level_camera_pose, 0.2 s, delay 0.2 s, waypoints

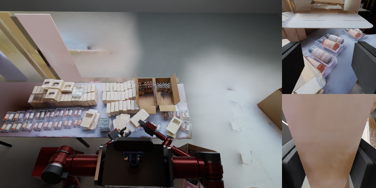R 2 1225 494, -82 -1 57, 0 100 1, 36. L -110 1264 432, 70 25 66, 69 0 -73, 50. Camera 1373, 1 84 54, 100 -1 0
R501806373418499557500600501036 L472816358570525566569500427050

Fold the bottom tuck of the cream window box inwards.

R501806373418499557500600501035 L475814360571526566568498427050
